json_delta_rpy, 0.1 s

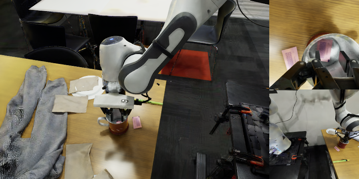R 647 29 66, -3 17 -99, 98 19 0, 40. Camera 471 423 683, 17 -67 -72, -97 -25 0

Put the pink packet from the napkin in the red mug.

{"arm": {"position": {"x": -0.2, "y": -0.1, "z": 5.8}, "grip": 0.54}}
